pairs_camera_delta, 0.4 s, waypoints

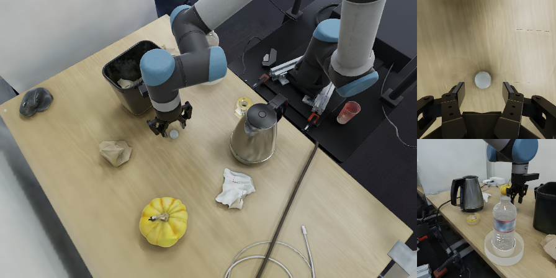R -110 -32 839, 1 45 89, 86 -46 22, 53. Camera 780, 0 -45 -89

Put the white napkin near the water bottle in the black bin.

position x=-1 y=-13 z=-27 rotation rx=+0.0 ry=+1.1 rz=+2.8 grip=+32
